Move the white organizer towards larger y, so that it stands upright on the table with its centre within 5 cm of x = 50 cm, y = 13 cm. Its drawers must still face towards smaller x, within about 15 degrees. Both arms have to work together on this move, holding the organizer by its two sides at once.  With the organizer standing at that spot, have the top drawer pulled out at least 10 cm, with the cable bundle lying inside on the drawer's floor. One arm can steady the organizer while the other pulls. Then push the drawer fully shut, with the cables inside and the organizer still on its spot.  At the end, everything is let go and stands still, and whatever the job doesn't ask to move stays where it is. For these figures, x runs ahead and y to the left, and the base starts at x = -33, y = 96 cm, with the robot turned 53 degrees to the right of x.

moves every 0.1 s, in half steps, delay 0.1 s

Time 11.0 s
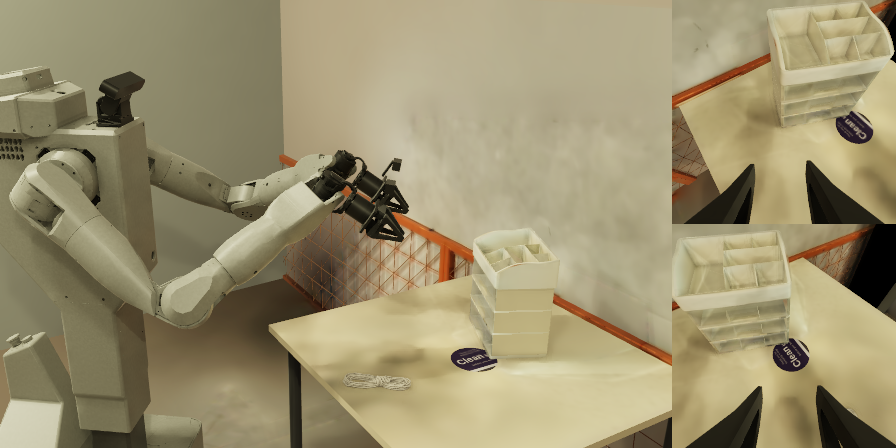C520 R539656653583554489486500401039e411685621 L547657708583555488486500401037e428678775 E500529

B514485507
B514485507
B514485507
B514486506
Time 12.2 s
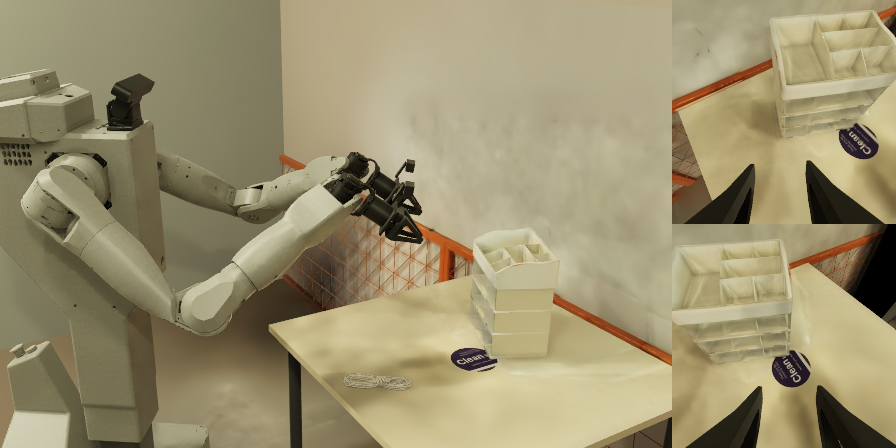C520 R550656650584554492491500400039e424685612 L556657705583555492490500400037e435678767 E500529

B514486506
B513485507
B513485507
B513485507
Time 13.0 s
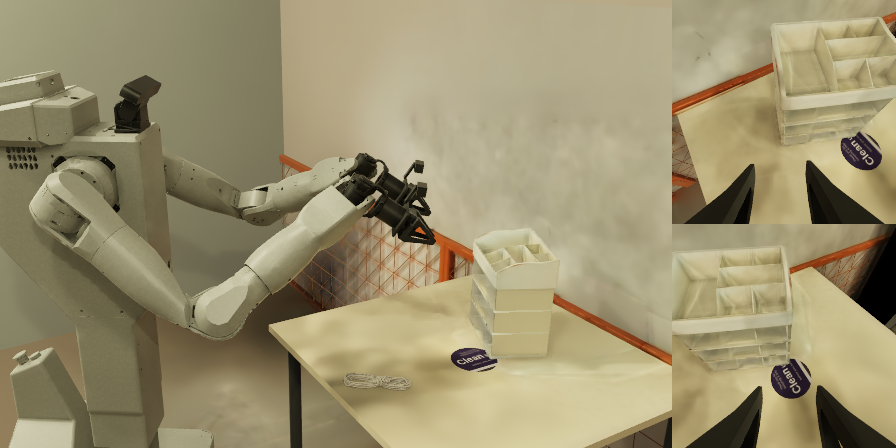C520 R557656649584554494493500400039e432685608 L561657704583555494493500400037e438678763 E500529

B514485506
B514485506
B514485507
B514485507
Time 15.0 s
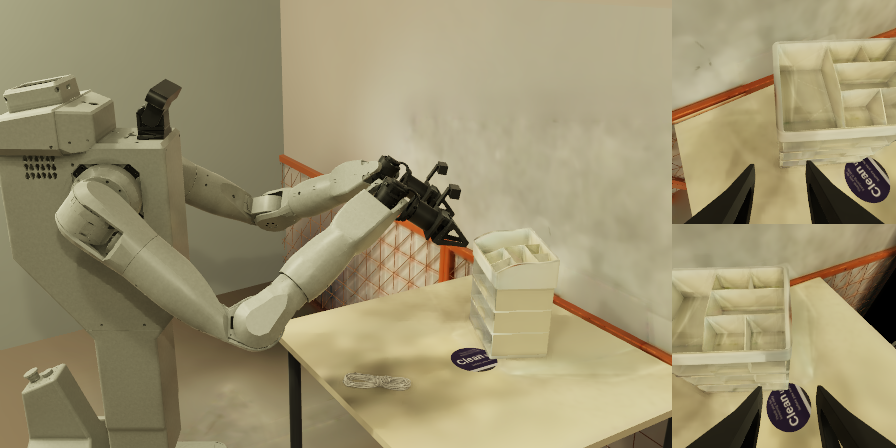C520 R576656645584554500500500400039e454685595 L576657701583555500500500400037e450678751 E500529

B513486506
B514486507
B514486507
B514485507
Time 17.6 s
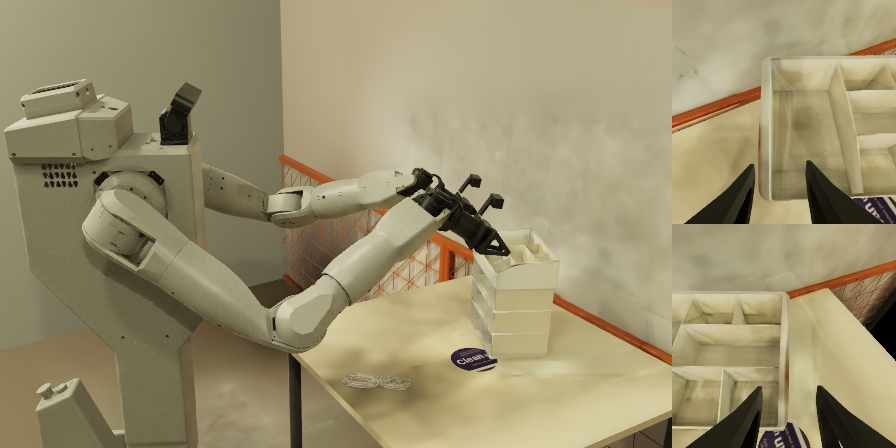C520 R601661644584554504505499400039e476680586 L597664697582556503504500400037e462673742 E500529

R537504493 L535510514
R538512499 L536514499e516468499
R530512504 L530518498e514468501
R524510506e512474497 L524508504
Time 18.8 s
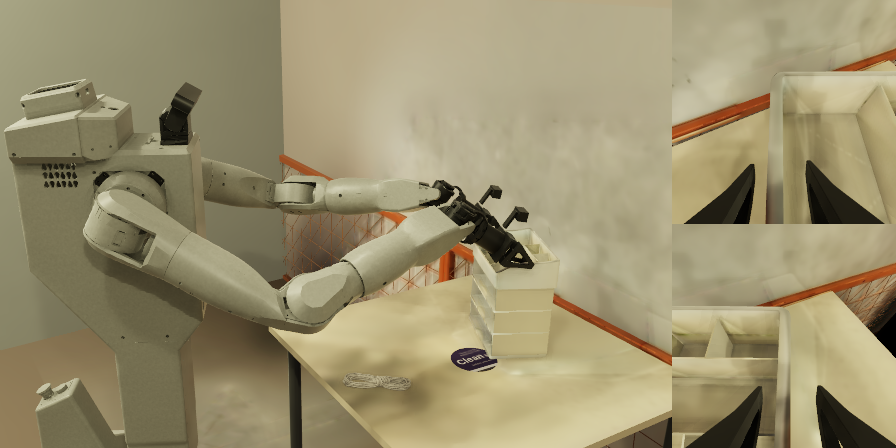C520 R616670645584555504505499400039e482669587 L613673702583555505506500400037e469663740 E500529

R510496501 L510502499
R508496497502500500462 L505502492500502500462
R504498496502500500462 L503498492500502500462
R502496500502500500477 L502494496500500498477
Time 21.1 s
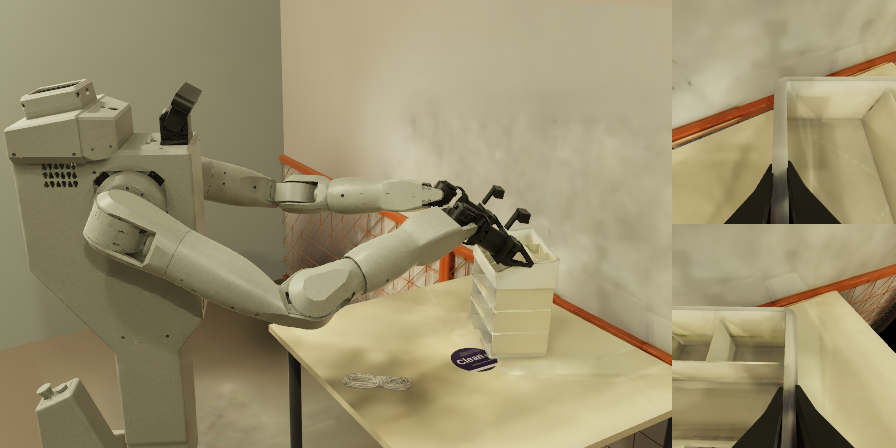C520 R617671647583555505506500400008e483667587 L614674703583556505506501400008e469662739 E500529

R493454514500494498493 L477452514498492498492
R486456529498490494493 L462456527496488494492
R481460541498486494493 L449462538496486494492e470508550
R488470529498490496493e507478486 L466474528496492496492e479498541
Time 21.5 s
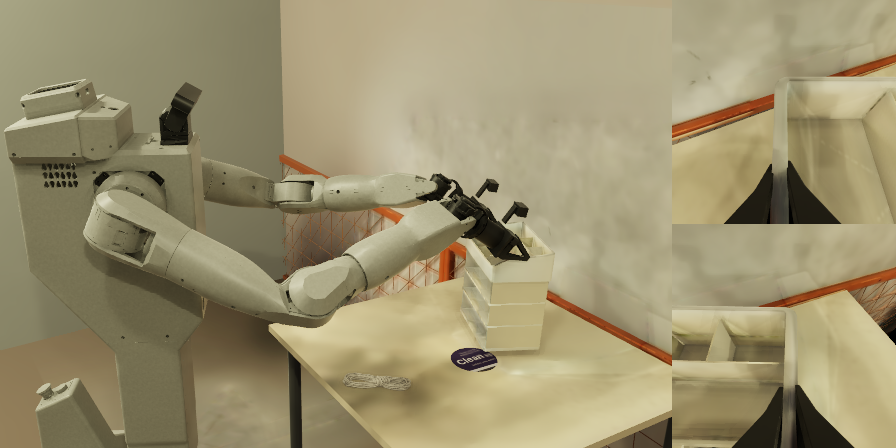C520 R615668651582557511512501401008e484666587 L608670707582557512513502401008e467663743 E500529

R488476529498490496493e507478484 L466478530496492496492
R486468531498488494493 L453474539498486496492
R482468533496488494493 L450474532496486496492
R481474541498486496493 L449480536496486496492
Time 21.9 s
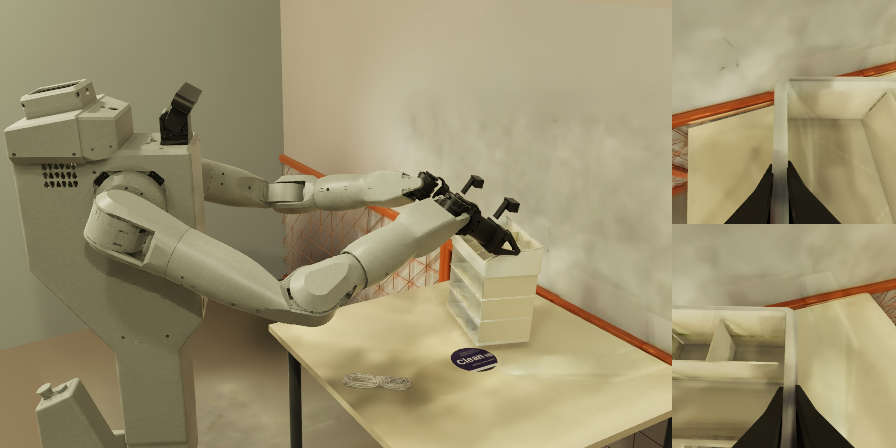C520 R611668659580557519521502402008e484664585 L599669714580557519521502402008e462666750 E500529

R479478547498484496493e503466490 L445482542498484496492
R481476543498486496493e501452488 L449480538498486496492
R479466543498486496493 L446478548496490494492e461320626
R490462523498492496493 L466464526498490498492e498240614
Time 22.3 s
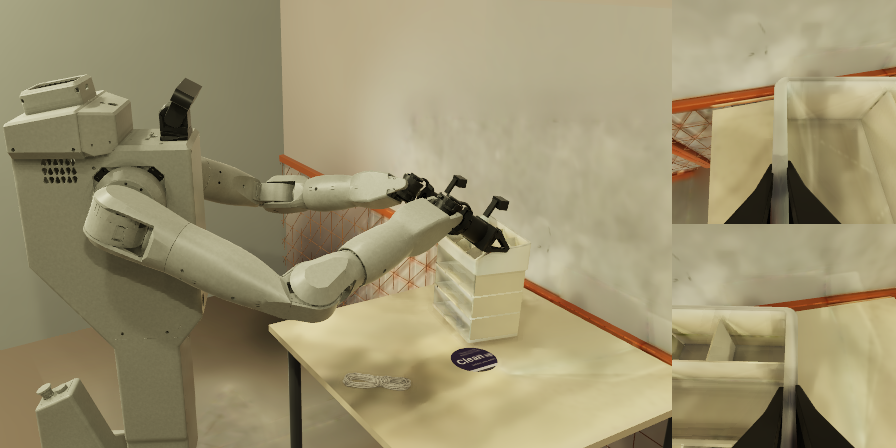C520 R606670668578557525531500405008e484662583 L589672721578556526530501405008e455666758 E500529

R485460539502488494493 L455454543500482496492e500188612
R483464547502486494493 L444456558500478496492e493186602
R471472564502482496493e510472501 L420466576498472498492e481168595
R464476580502478496493e508458503 L403476593498468500492e465184596
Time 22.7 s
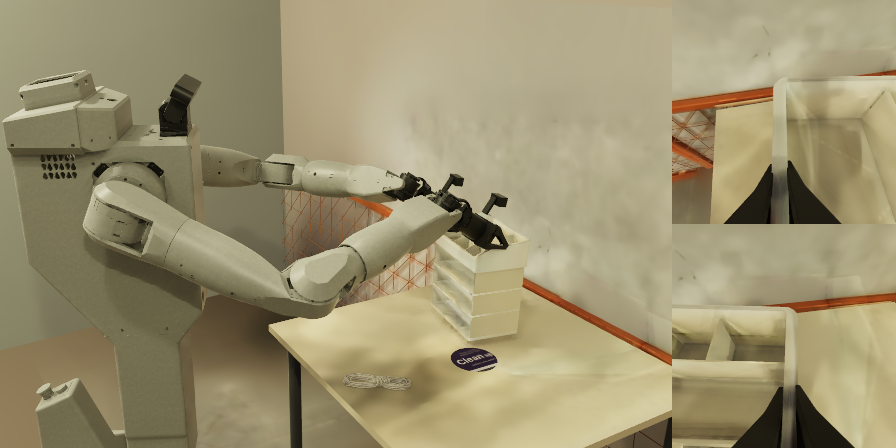C520 R606668668578556527533499406009e484659583 L588670721579555527531502405009e455650766 E500529

R464474580504478498492 L399480599496466500492e460204587
R462474585506478498492 L396484605492468497492e454230583
R464472578508482499492 L405486599492470497492e457262569
R469476568506486498492 L413496590494468498491e464300556
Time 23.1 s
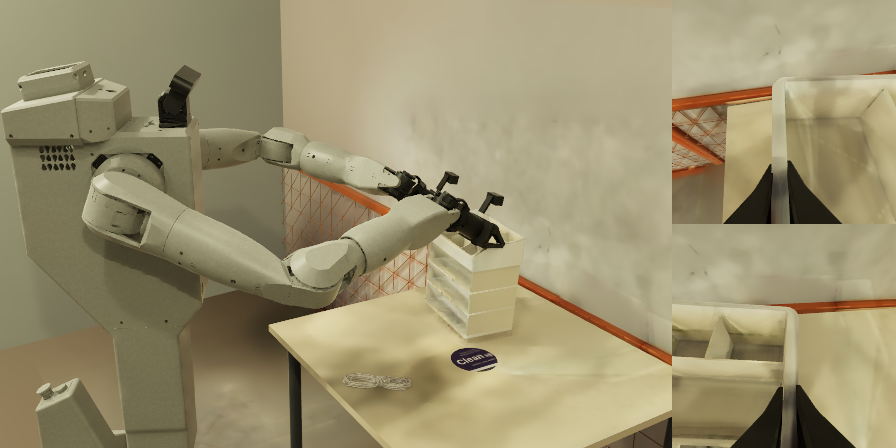C520 R604668672577556531538498408009e484653581 L583668724577555531535504406009e454631771 E500529

R471484564504486498492 L419508586492472497491e465340546
R478484551504488498492 L437506570496474496491e474378530
R488476533504494498492 L458494551496480496491e483416519
R501478512 L489480519498490496492
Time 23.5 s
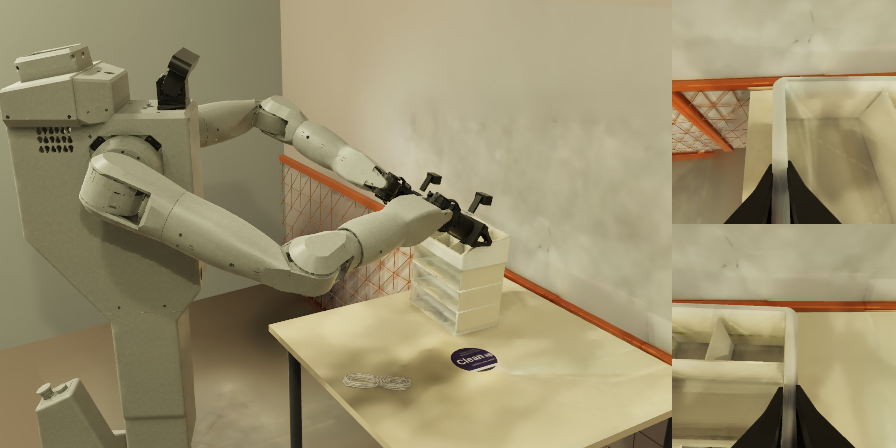C520 R598671683573557539547501412009e483648584 L572672732574556538545502411009e451610776 E500529

R508482503 L502480504
R506488500498500494493 L502492502
R506494496 L504498500
R508494497 L506500498
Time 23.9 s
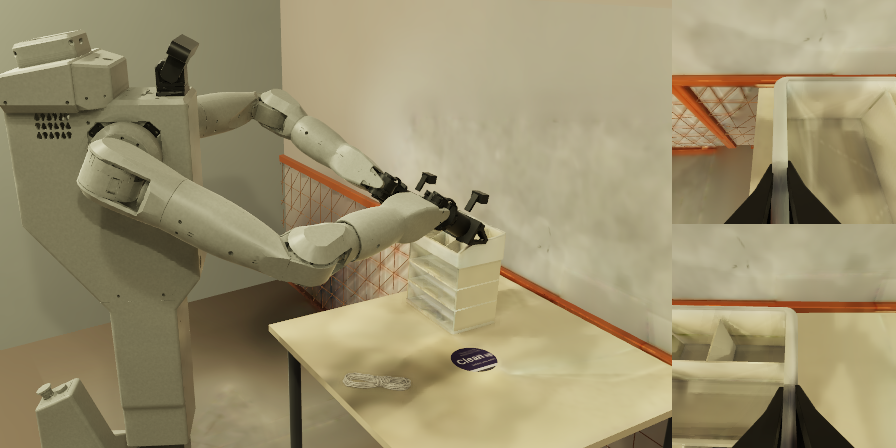C520 R597671685572556541548502412008e482644586 L570673735573556540547501412008e450606777 E500529

R508498497 L506502498
R506502496 L504502498
R506500496 L504502498
R504498496
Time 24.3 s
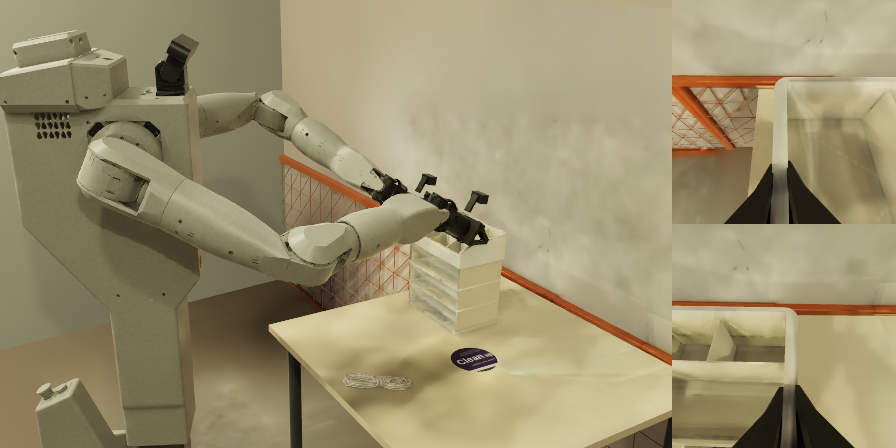C520 R597671686573555541548501412008e482644586 L571673735573555540548501412008e451607776 E500529

R504498494
R504498496
R504498496
R504498496
R502498496
R502496496
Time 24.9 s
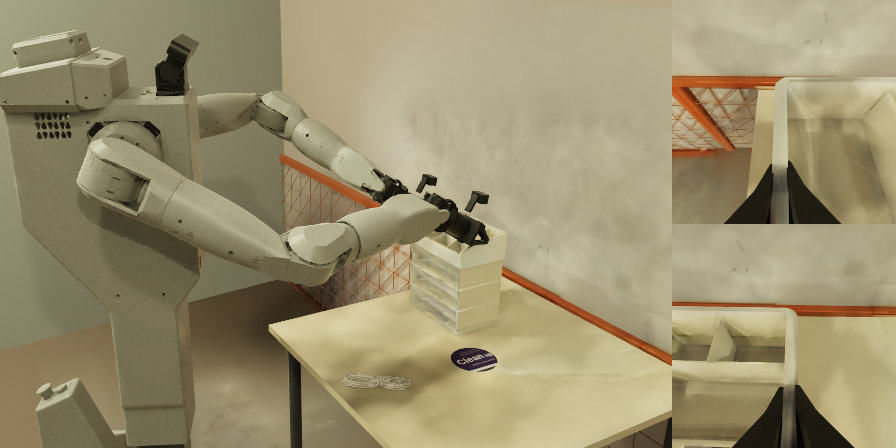C520 R597671686573555540548500412008e482644586 L571674735573555540548500412008e451607776 E500529

R502496496 L500496498
R502496498 L500496500
R502496496 L500496500
R502496498 L500496500
R502496498 L500496500
R502496498500500500520 L500496500
R500496498500500500520
R500498498500500502516
R494498506
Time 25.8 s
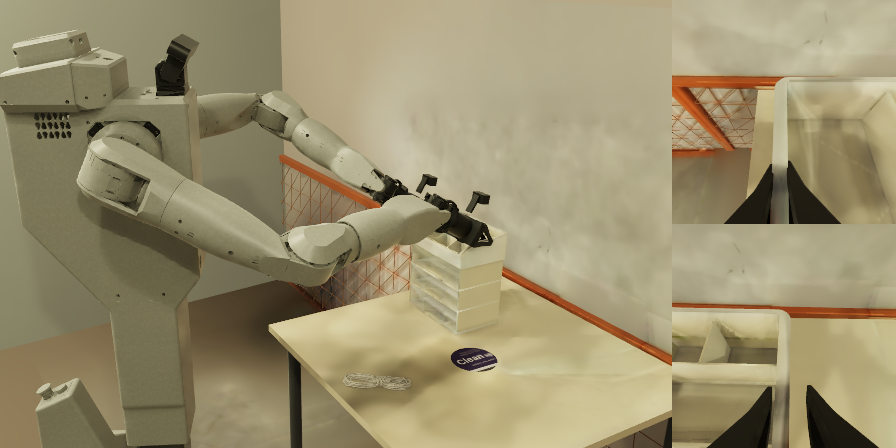C520 R599671684574554539547499412025e481644586 L571674735574555540548500412008e451607776 E500529

R493498510 L500496500
R495498508
R496498506
R471476490498496496500
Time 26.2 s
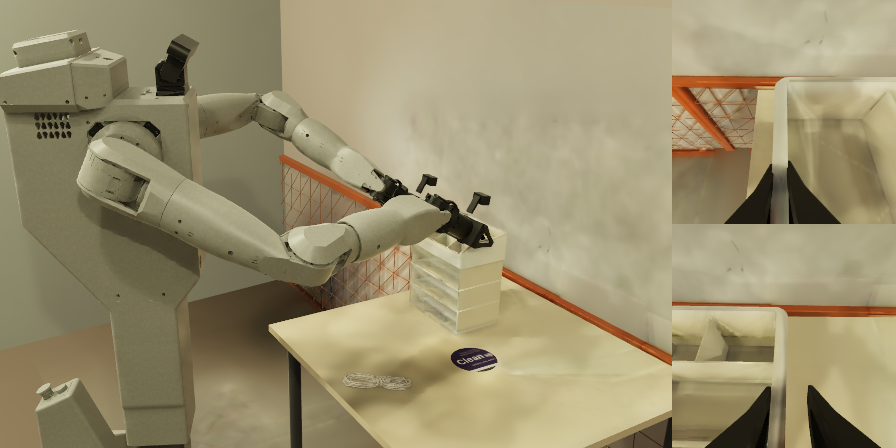C520 R599672684574555540547500412026e481644584 L571674735573555540548500412008e451607776 E500529

R446456476497494490500
R437454463495492486500
R443468454491494483500
R449490456484492479495
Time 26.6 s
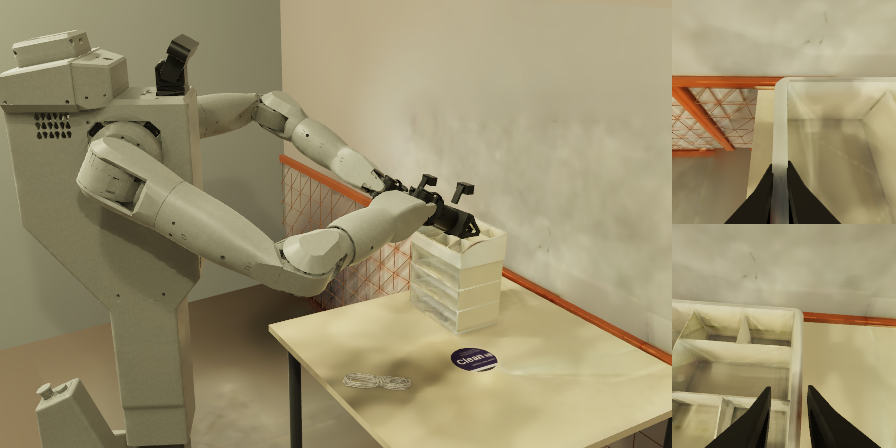C520 R589664683575550543551496414026e480645576 L571674735573555540548500412008e451607776 E500529

R448504464482488475495
R448514470480486472492e474510438
R448514474478486470500e474508442
R449522480478486472494
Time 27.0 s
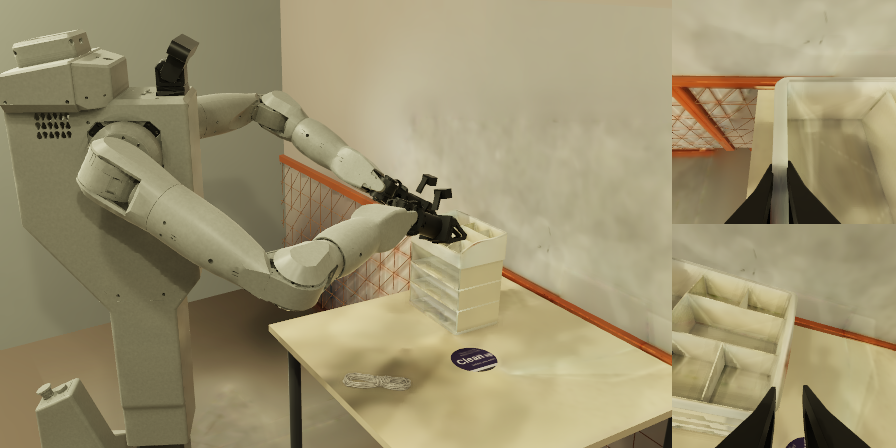C520 R579664675581541541554472421018e476646561 L571674735573555540548500412008e451607776 E500529

R451524482478486472500
R459518487478488470495
R463518491476490470500
R468524502476490470500
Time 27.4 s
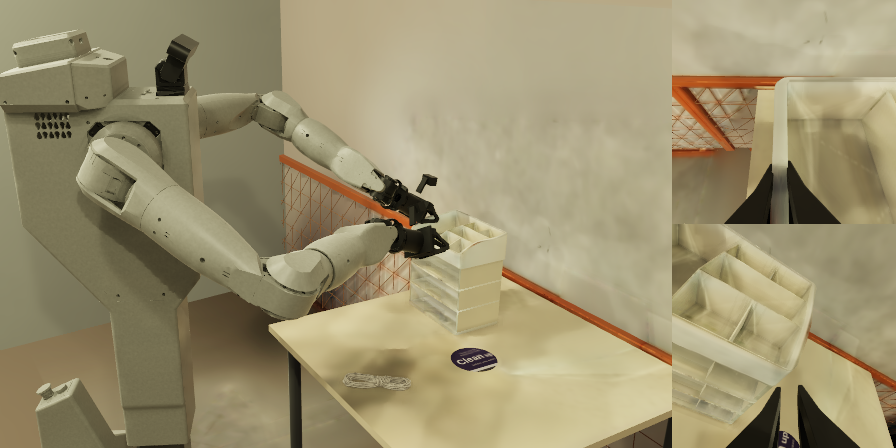C520 R569671672584532543554449433011e472647553 L571674735573555540548500412008e451607776 E500529

R467528512476490470500
R471532518476492470500
R472534526474492470500e497514518
R474536532474492472500e496520526
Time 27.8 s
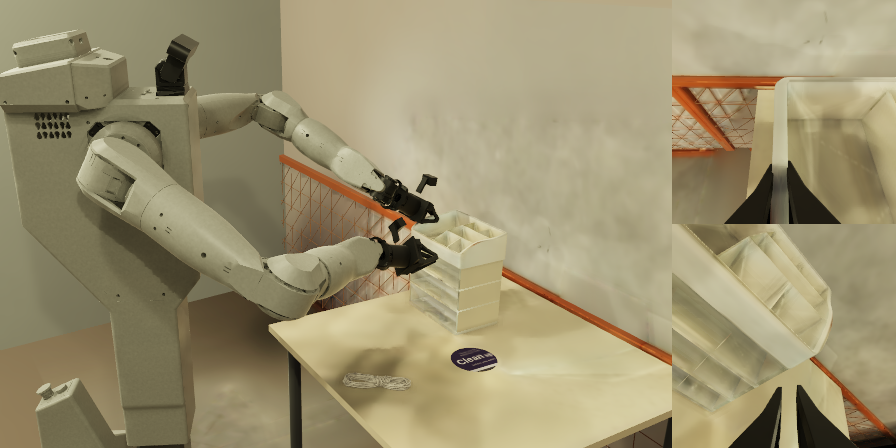C520 R562678674587521544544427448011e472647552 L571674735573555540548500412008e451607776 E500529

R473542534474492472500
R474548530474492474495
R476544528474494474495
R482532531474496470495e490532533
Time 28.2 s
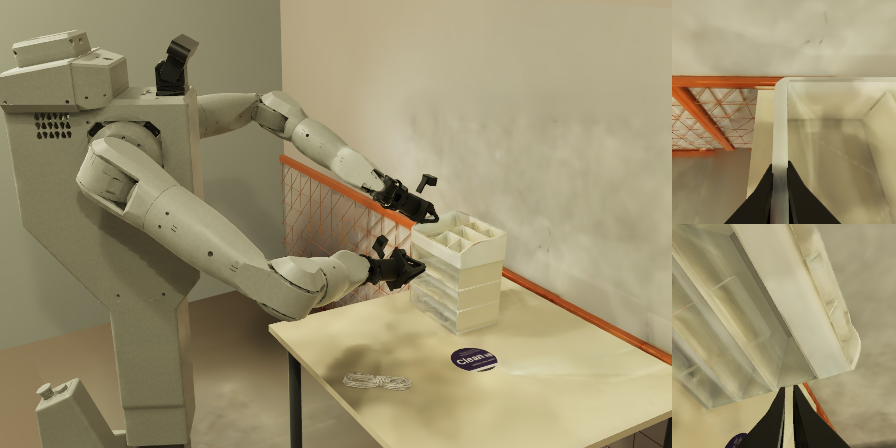C520 R556689680588513546531411466003e472651558 L571674735573555540548500412008e451607776 E500529

R485524535474496470500e485538537
R484534533474498474500
R478546532472498476500
R488530533474498472500e487530541
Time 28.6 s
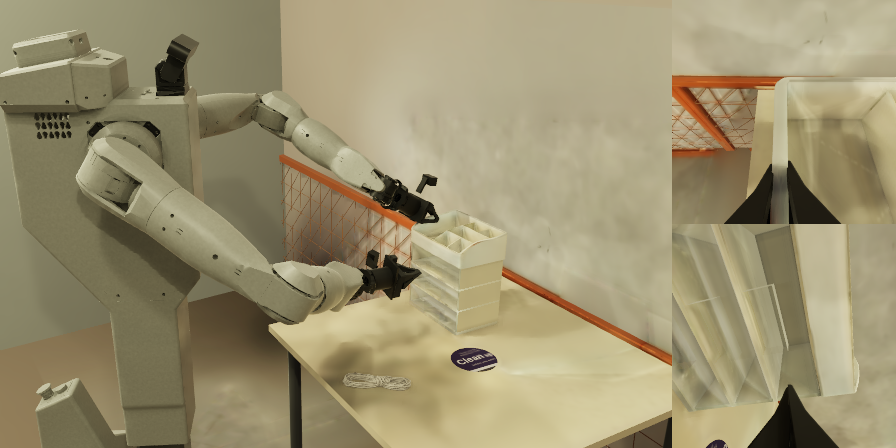C520 R553694686589503546512402484000e471656564 L571674735573555540548500412008e451607776 E500529

R497516536478498472500e481536541
R510512527491500479500
R511518521499500488500
R515502517503500488500
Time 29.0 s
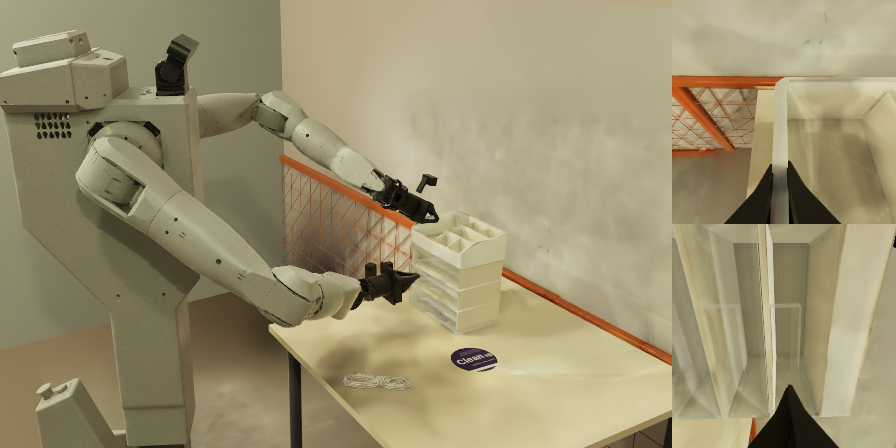C520 R554698691588493547495400496000e469661572 L571674735573555540548500412008e451607776 E500529

R513498515503500490500e478528524
R511496513503498492500e474530520
R507504509502500496500
R503514508500498498500
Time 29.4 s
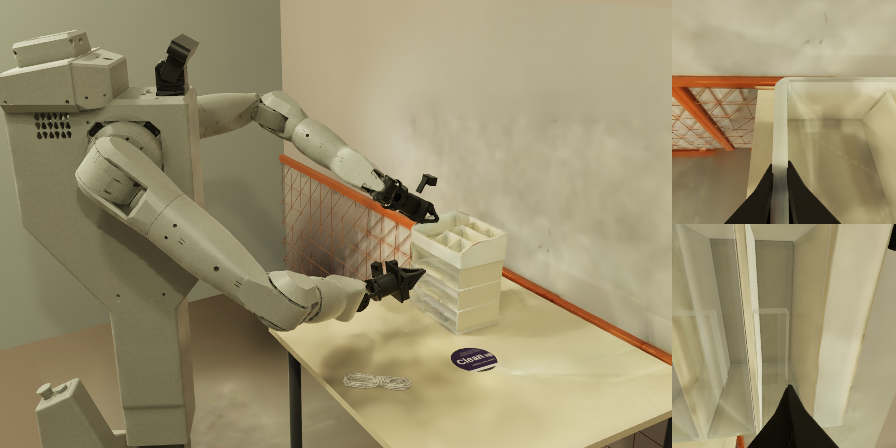C520 R558695693587485546487401493000e466665576 L571674735573555540548500412008e451607776 E500529

R507504511502498496500
R509494511502500494500e489514519
R503494508e489512513
R496500506 L500496500
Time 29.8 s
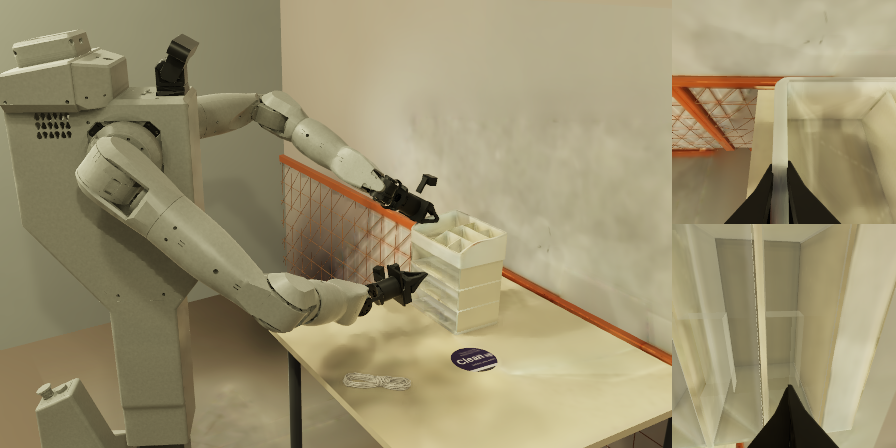C520 R560698694587483546485401493000e465668579 L571674735573555540548500412008e451607776 E500529

R494506504
hold
hold
hold
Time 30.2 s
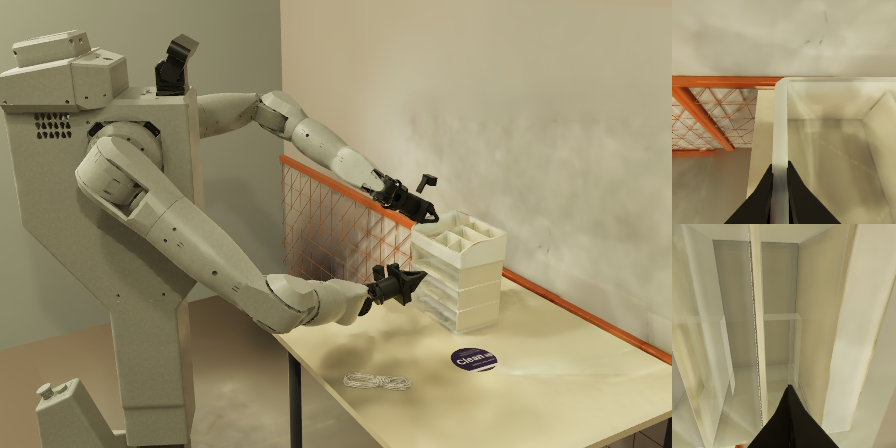C520 R560697695587482546484402492000e464669581 L571674735573555540548500412008e451607776 E500529

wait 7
R509500511505498492500
R518504523509498485500
R520508532509500483500
R513506537507500486500
R514500529505500492500e482514557
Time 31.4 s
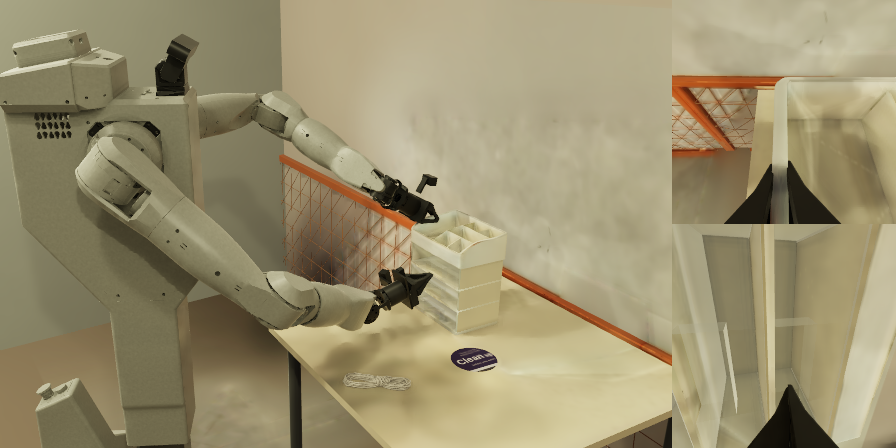C520 R564700697585473545475404488000e463671590 L571674735573555540548500412008e451607776 E500529

R517496519e483510541
R515498513
R513502515
R512488505
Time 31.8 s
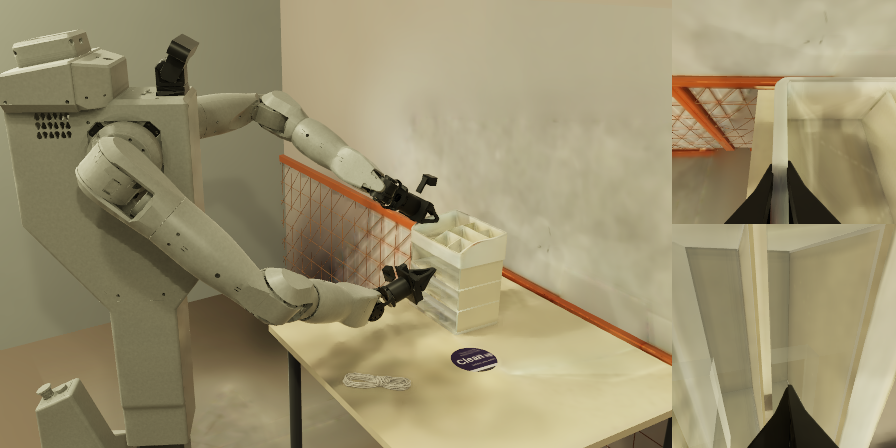C520 R567698702584468545473405485000e461673598 L571674735573555540548500412008e451607776 E500529

R508474503 L500496500
R506466500e499498490 L500496500
R506462498e497500488
R493478489
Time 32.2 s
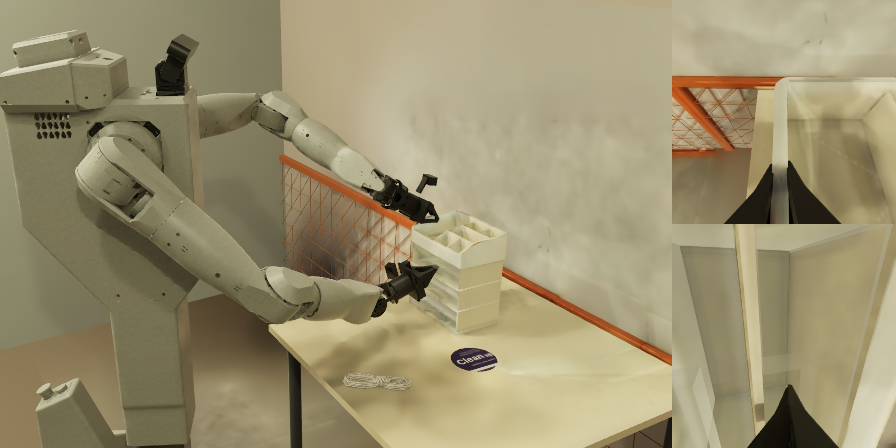C520 R569696703584471545475404486000e461672598 L571673735574555540548500412008e451607776 E500529

R481484485
R471484480
R466484475
R456484471
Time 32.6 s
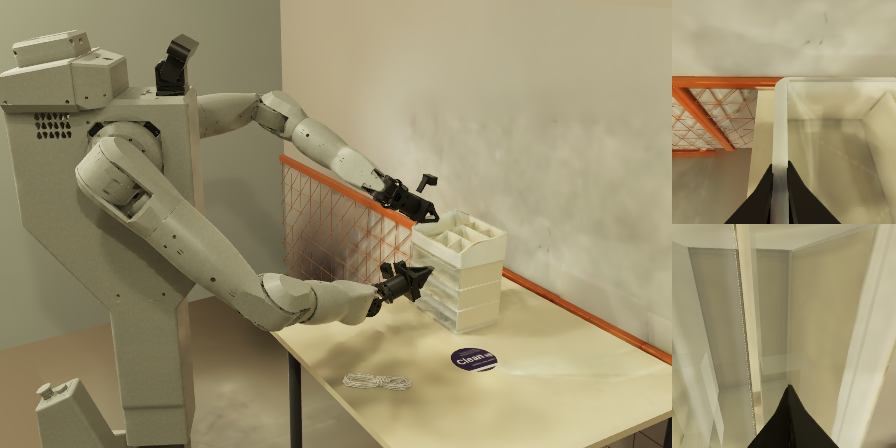C520 R564696701585472545476404487000e459674593 L571673735573555540548500412008e451607776 E500529

R450486468e472520446
R448486466e466522445
R444486464502500494500
R450486468
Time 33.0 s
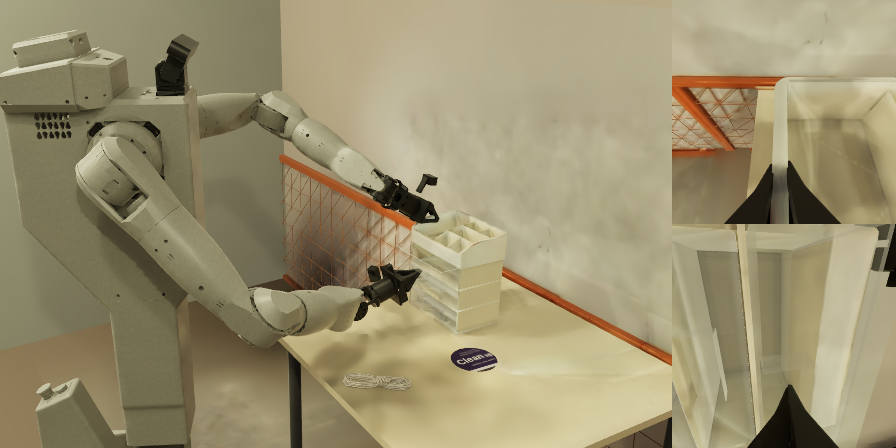C520 R555696695585472545475404487000e454678583 L571673735573555540548500412008e451607776 E500529

R458486473
R468486478
R481486485
R485486489e481510489
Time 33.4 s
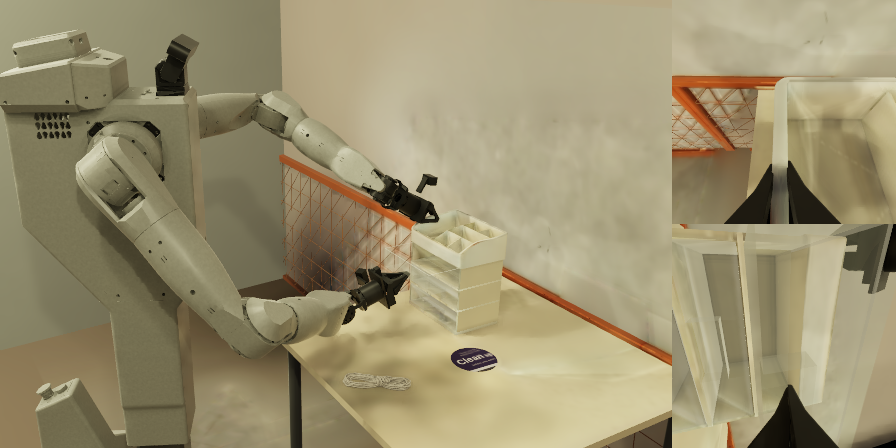C520 R547696691584472546475404486000e451680576 L571673735573555540548500412008e451607776 E500529

R485486487e479510488
R481484487
R483486489
R487486491
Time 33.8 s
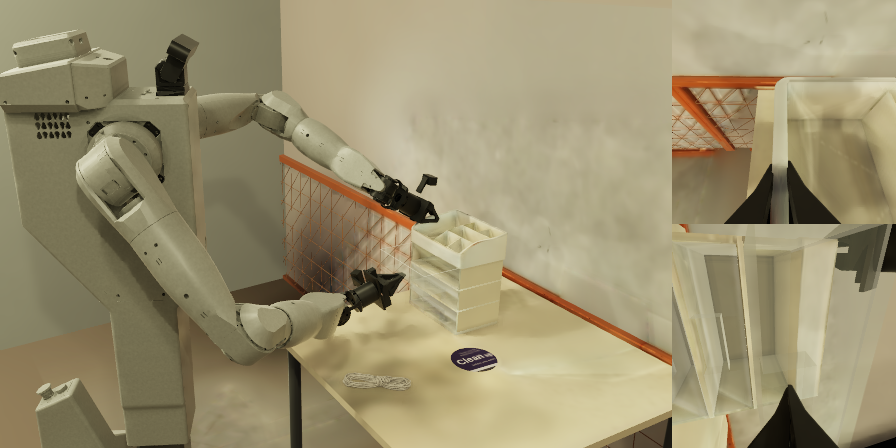C520 R544696690584472546475404486000e448682573 L571674735573555540548500412008e451607776 E500529

R487486491
R485486491
R489486491e482506493
R492484495e486506497
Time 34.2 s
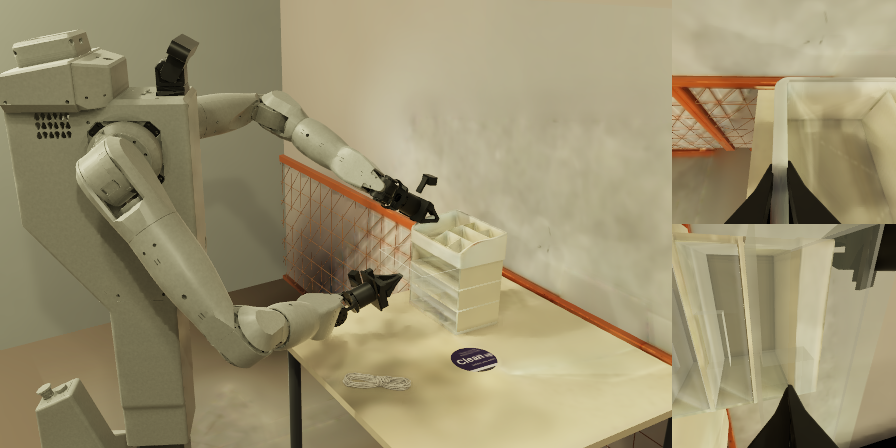C520 R542696688584472546476404487000e447682571 L571674735573555540548500412008e451607776 E500529

R494484498
R498484500
R500486500
R500486498
R500486500
R500486500
R500486500
R500488500
R500488500
R500490500
R500490500
R500490500
R500492500
R500492500
R500494500
R500494500
R500494500
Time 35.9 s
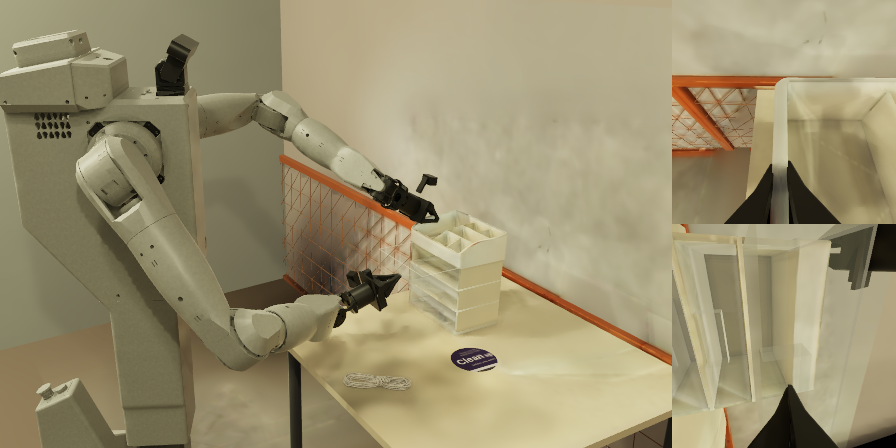C520 R541696687584471546474404487000e445683571 L571673735574555540548500412008e451607776 E500529

R500494500
R500496500
hold
R502496500
R500496500
R500496500
hold
R500496500
hold
R500518500495500508500
R498538498491500515500
R498554498488500523500
R496570498486500527500
R476564474486502529500
R453552452486502529500
